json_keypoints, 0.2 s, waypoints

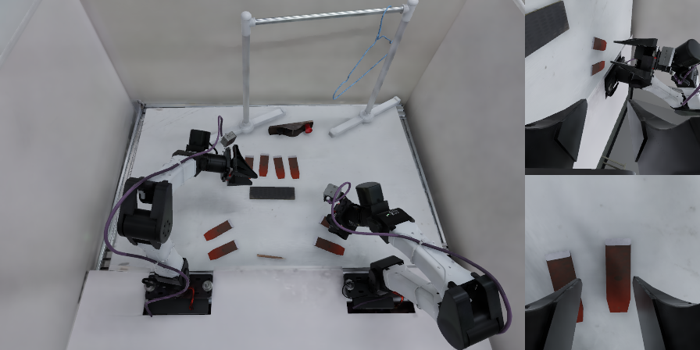R 187 -185 64, 35 56 -75, 84 -54 -1, 55. L 304 85 155, 8 -93 -37, -1 -37 93, 43. Camera -162 53 978, 50 -1 -87, -1 -100 0
{"right": {"points": [145.4, -251.9, 154.1, 155.4, -165.1, 63.8, 218.5, -205.1, 63.2]}, "left": {"points": [295.0, 196.3, 199.1, 304.0, 73.5, 184.3, 304.6, 96.6, 126.1]}}

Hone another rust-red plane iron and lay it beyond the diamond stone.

{"right": {"points": [135.4, -262.8, 137.9, 146.4, -177.6, 45.9, 209.1, -220.5, 45.1]}, "left": {"points": [294.9, 196.3, 199.1, 304.0, 73.3, 185.0, 304.6, 96.8, 125.4]}}
